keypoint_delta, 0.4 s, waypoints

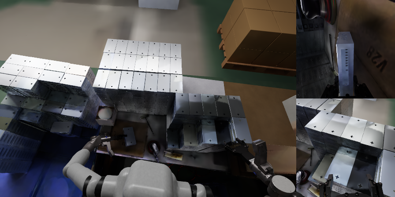R 473 787 140, -23 58 78, 96 -2 29, 70. L -180 1302 278, 86 44 25, -42 90 -13, 28. Camera 1359, 2 89 46, 100 -2 0

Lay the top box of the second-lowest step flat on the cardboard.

L499507502491519500509479504
